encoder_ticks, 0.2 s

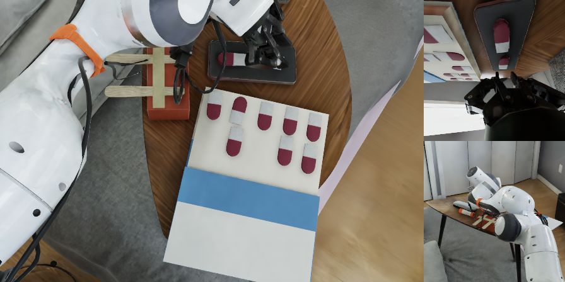R joints 132 -58 -151 -48 -64 111 80, 643 -586 15, -6 -61 -79, 100 -9 -1, 38. Camera 299 -480 629, 27 0 -96, 10 -99 3
3555,1384,334,1504,1325,3312,2963,38

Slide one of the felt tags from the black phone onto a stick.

3522,1417,342,1425,1318,3360,2965,38
